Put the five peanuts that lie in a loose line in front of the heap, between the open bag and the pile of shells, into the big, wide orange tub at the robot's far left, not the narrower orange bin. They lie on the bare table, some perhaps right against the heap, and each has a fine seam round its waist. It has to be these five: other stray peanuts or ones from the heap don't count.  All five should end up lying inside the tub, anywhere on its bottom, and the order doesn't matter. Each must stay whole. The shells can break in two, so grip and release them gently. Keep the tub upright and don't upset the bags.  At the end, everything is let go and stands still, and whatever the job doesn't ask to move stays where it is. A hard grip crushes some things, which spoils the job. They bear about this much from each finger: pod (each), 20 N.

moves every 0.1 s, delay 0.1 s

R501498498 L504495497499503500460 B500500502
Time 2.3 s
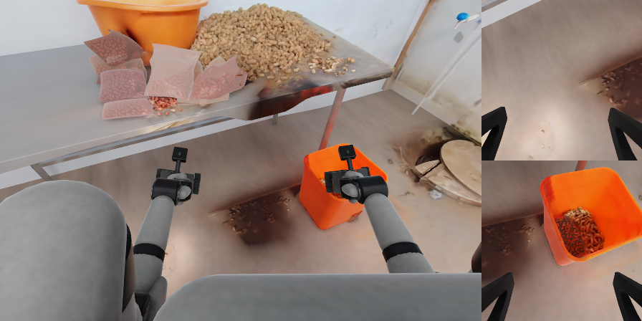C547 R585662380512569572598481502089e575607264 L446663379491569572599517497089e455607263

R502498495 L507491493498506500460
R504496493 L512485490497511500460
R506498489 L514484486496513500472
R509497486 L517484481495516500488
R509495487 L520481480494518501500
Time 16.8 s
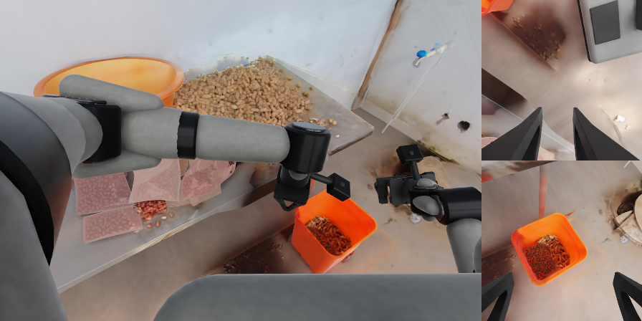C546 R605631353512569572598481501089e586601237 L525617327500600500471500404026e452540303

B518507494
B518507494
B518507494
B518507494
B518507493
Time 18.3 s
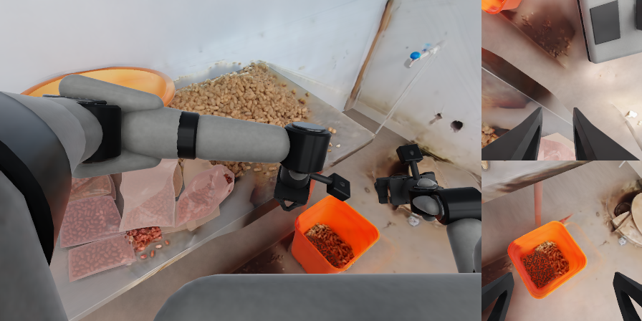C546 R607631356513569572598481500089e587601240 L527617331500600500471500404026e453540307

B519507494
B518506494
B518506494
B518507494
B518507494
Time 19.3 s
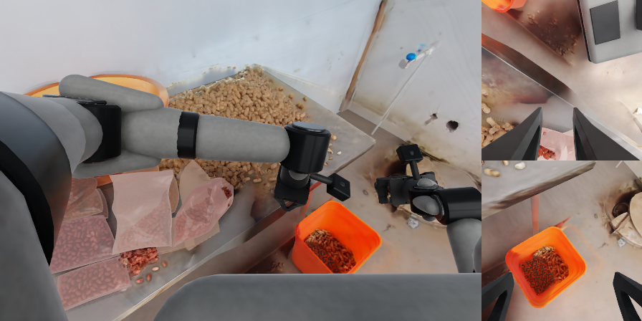C545 R605632356512569572598481501089e586602240 L525618330500600500471500404026e451542306

B518507494
B518507494
B518507494
B518507494
B518507494
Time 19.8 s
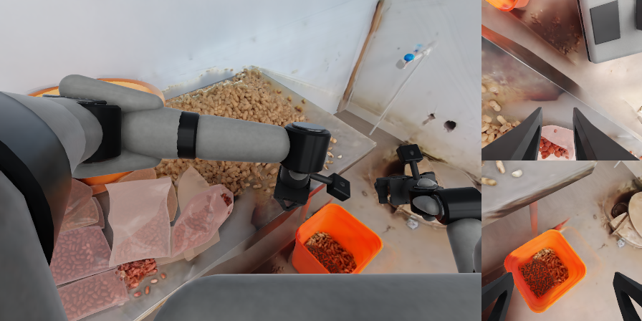C547 R609639352513569572598481501089e589608236 L529624327500600500471500404026e455548303

B518507494
B518507494
B518507494
B518507494
B518506494
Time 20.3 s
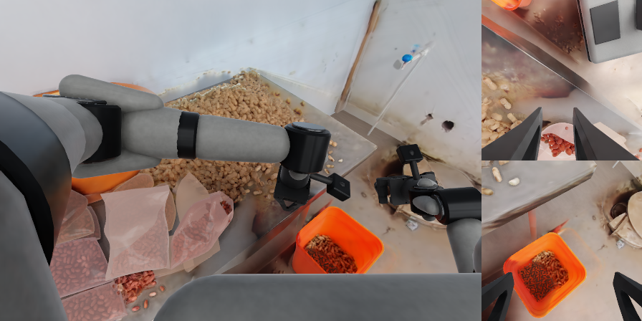C546 R607633354513569572598481501089e588603238 L528618328500600500471500404026e454542304

B518506494
B518507494
B518507493
B518507493
B518507494
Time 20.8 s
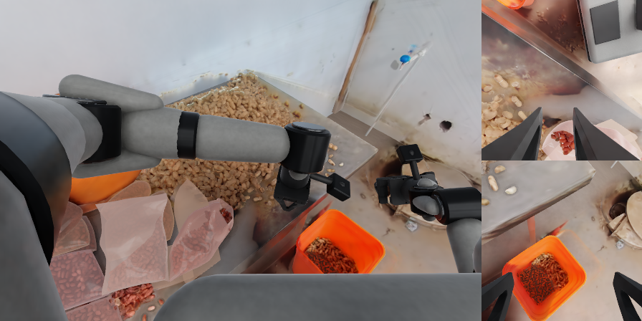C546 R610633351513569572598481500089e590602236 L530618326500600500470500404026e456542303

B518507494
B518507494
B518507494
B518507494
B518507494
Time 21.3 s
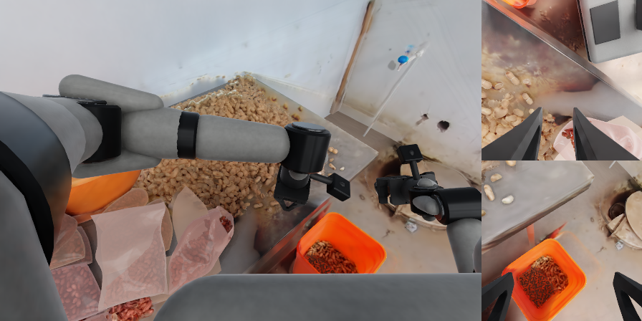C547 R604632352512569572598481502089e585602236 L524618326500600500472500404026e451542301

B518507494
B518507494
B518507494
B518507494
B518506494
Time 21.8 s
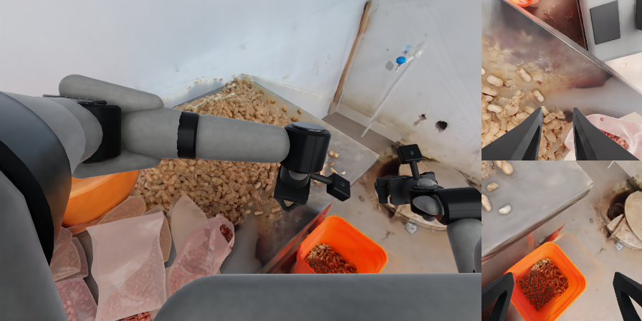C546 R605633356512569572598481502089e587603240 L526619330500600500472500404026e452543305

B518506494
B518506494
B518506493
B519506493
B519506494
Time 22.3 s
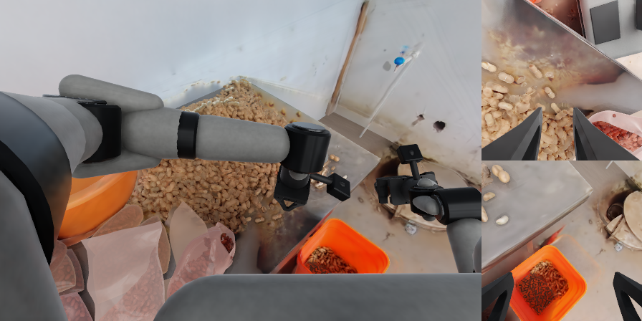C547 R603637353512569572598481501089e584607237 L523622327500600500471500404026e450546303

B519506494
B519506494
B518506494
B518506494
B518505494
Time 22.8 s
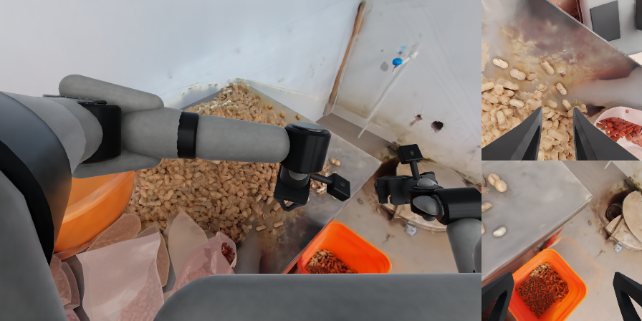C547 R603634358511569572598481503089e585604242 L523620331500600500473500404026e450544305

B518505494
B519505494
B519505494
B519505494
B519505494
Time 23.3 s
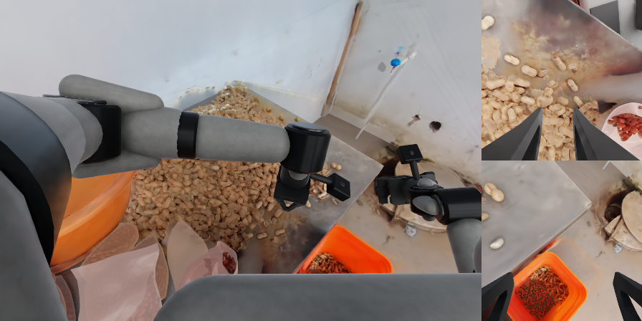C546 R606632355513569572598481501089e587602239 L526618330500600500471500404026e452542305

B519505494
B518505494
B518505494
B518505494
B519505494
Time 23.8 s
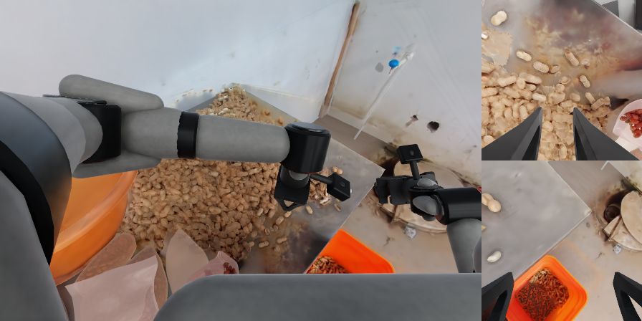C546 R605632356512569572598481502089e587602240 L525617330500600500472500404026e452541304

B519505494
B514503495
B509502497
hold
hold
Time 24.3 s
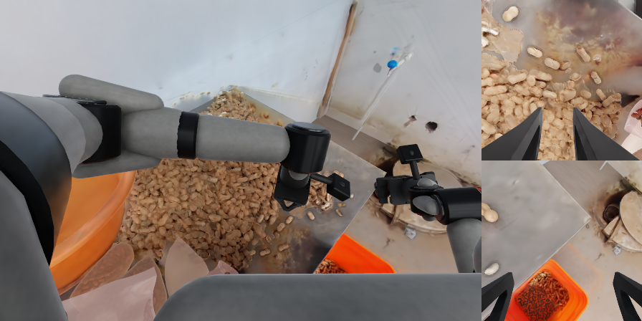C546 R606630354513569572598481501089e586600238 L526615329500600500471500404026e452540305

hold
hold
L501504496499493497500
L501510492499486494500
L502521483498478488500
L500529478497473486500
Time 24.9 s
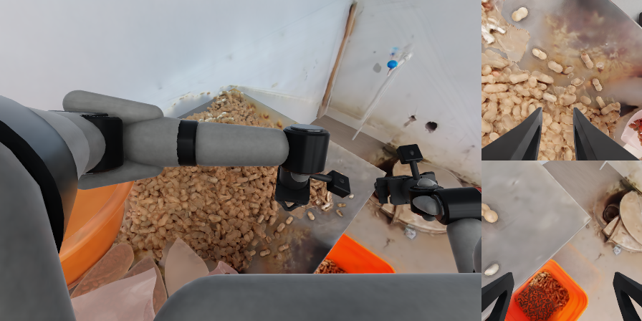C546 R606630354513569572598481501089e586600238 L527617328506600502484503401026e451547302

L498537475497471485500
L500539476498473486500
L500538479499479489500
L500535481499484492500
L500525489500491496500
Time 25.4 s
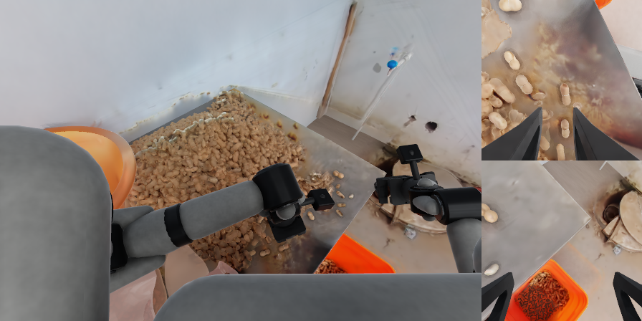C546 R606630354513569572598481501089e586600238 L527633319527596508527501404026e446581284

L500518494500496498500e499508487
L500508500
L498503501
L498499502
L499499502
